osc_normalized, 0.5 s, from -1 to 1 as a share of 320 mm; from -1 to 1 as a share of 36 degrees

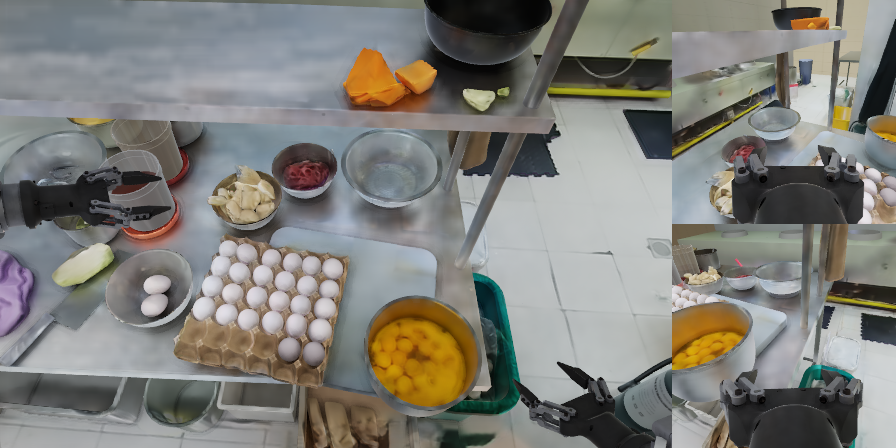R 298 -445 146, 76 34 -56, 38 -92 -3, 89. L 505 203 325, 45 -82 -36, -88 -48 -1, 71. Camera 58 -122 882, 58 4 -81, 6 -100 0

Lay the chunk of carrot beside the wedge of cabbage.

[0.000, 0.000, 0.000, 0.000, 0.000, 0.000, -0.99, -0.029, -0.342, 0.267, 0.075, -0.125, -0.027, -0.60]
